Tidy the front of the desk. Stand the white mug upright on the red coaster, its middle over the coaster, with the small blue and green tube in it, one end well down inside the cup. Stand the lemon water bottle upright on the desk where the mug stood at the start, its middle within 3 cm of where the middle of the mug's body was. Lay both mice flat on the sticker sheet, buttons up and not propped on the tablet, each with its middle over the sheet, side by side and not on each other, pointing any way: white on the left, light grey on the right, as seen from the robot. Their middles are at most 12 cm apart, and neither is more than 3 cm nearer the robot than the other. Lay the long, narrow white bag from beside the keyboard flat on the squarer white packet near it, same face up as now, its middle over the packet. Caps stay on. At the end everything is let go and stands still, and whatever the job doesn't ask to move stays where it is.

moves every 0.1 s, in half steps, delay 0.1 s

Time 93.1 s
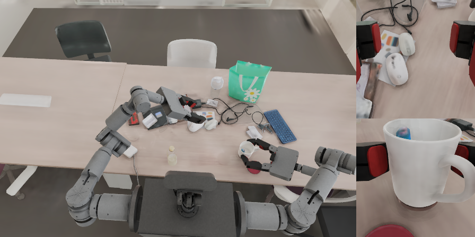C558 R608817383419532549550494586065e658722339 L526769431567570523533500405106e409732371

R572504414493502505490e548530447
R529500465e518510477
R505498494
hold
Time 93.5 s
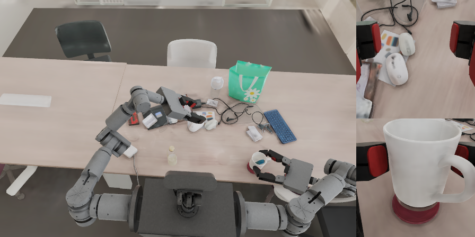C558 R617817373419532549552498586065e666728330 L526769431567570523533500405106e409732371

hold
hold
hold
R498512497501500502490
R497524495503500505490
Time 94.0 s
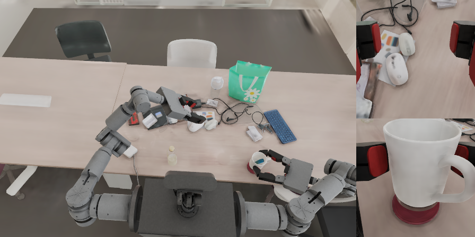C558 R617817373419531550552497586065e666730330 L526769431567570523533500405106e409732371

R498522494
R499518498
R500518500
R500516500
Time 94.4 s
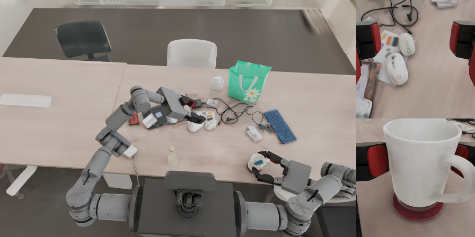C558 R617822372419530550551497586065e666736329 L526769431567570523533500405106e409732371

R500510500
R500506500500500500540
R500502500500500500540
R500500500500500500540
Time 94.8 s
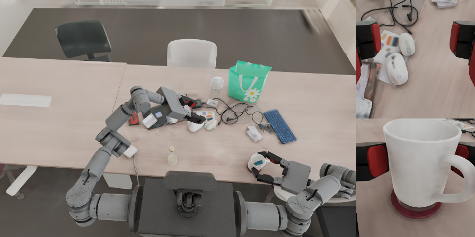C558 R617823373419529550552497586097e666738329 L526769431567570523533500405106e409732371

R500500500500500500512
R499502498500500500525
hold
hold
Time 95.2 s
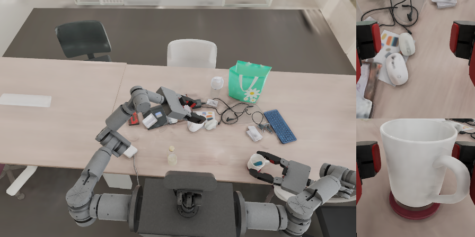C558 R617823373419529550552496586106e666738329 L526769431567570523533500405106e409732371

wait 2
R508496494
R519490489
R516490489
R531476481
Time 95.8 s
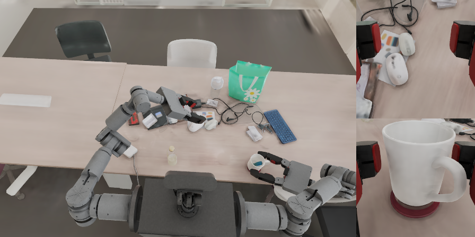C558 R619821372418529550552497586106e667737327 L526769431567570523533500405106e409732371

R548458471
R552444469
R547438472
R538430478
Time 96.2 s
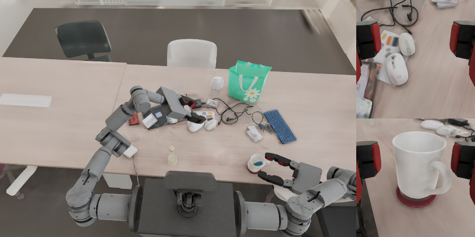C558 R628811365418529550551497586106e671731323 L526769431567570523533500405106e409732371

R532426483
R516454491
R506486498
hold
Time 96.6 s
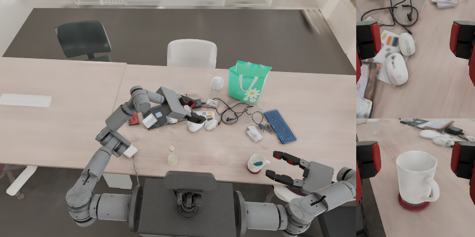C558 R632801363418528550551497586106e674724319 L526769431567570523533500405106e409733371

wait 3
L493506497499502498500e493504500
L477520492495506496500e473518497
L454536483492510491500e449536494
L433546474489514488500e425552486
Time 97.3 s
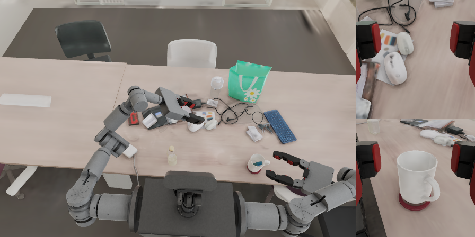C558 R632801363418528550551497586106e674724319 L522772430571568518528496404106e402737369

L416546466490516482500e408560476
L406536463494516477500e394564464
L398526461497516475500e389558453
L395510461502514474500e392548443
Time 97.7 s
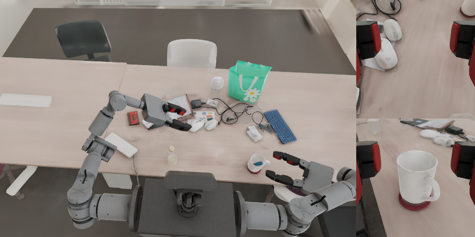C558 R632801363418528550551497586106e674724319 L502781422581558506515489402106e383748362

L399496463506510477500e399538439
L408486466510506479500e411528438
L423482473512504482500e424518443
L442484479511504488500e446508457
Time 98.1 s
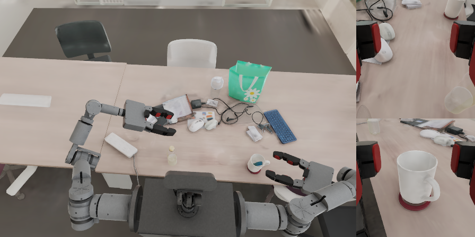C558 R632801363418528550551497586106e674724319 L483778415590544504508494400106e365755352

L465488488507502493500e470502474
L487496495e488500489
hold
hold
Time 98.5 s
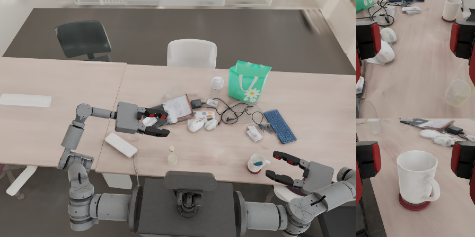C558 R632801363418528550551497586106e674724319 L479776414591541505507497400106e359756347

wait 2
L490508492497502499500e498500497
L462530473496506498500e486508483
L431548446494510495500e475518464
L406554424495514489500e465522449
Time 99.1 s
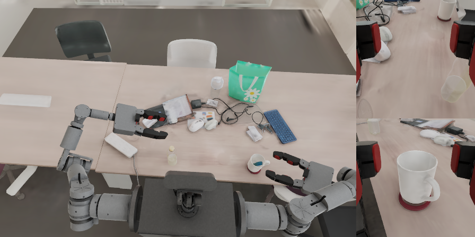C558 R632801363418528550551497586106e674724319 L471782409592539501503495400106e356758343

L396540409497514482500e462522441
L395520408501512480500e461518437
L407502416505510479500e467510445
L427488434508506480500e475504457
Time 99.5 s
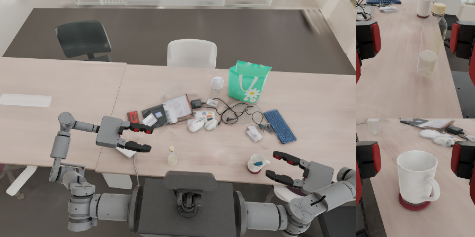C558 R632801363418528550551497586106e674724319 L450787390596526492493497400106e350761332

L455490460505504487500e483502473
L483496485e494500492
L496498498
hold
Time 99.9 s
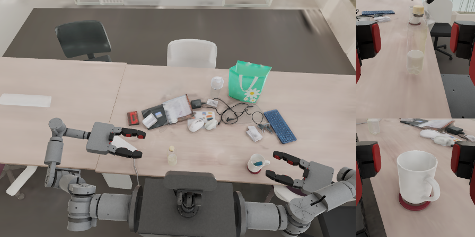C558 R632801363418528550551497586106e674724319 L444786385597521491491499400106e347762328

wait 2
L518518502e506510498
L566562503497500502500e524536500
L623604498495500503500e549564497
L663622489e566580493
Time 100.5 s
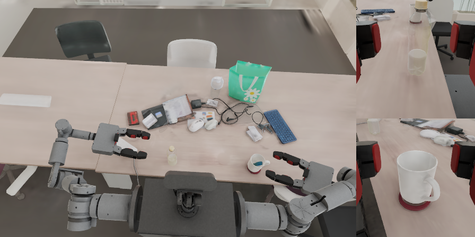C558 R632801363418528550551497586106e674724319 L458797386597522491491498400106e353768328

L674604481e574580487
L656570479503500498500e567566485
L603536484e545542488
L544510494e520518494
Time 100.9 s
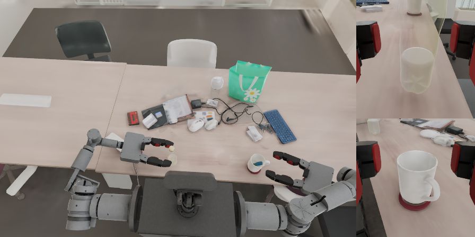C558 R632801363418528550551497586106e674724319 L489813381597521490490499401106e364781326

L507504500
hold
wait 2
L490500500
L481500501
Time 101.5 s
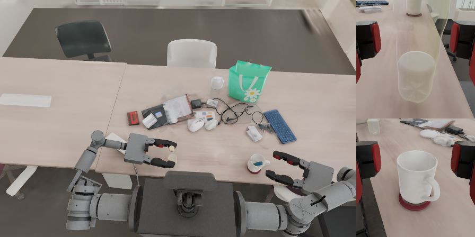C558 R632801363418528550551497586106e674724319 L489813382597521491491499400106e366782325

L487500502502500499460
L496500501502500499460
L500500500500500500460
L500500500500500500460
